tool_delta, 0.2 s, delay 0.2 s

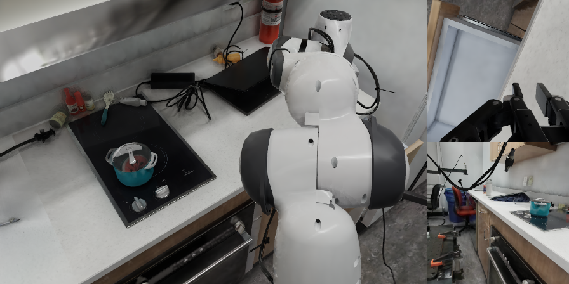R 287 748 765, 3 100 3, -82 1 57, 24. Camera 1077, 0 74 67, 100 0 0

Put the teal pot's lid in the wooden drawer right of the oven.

R579542488498505477501
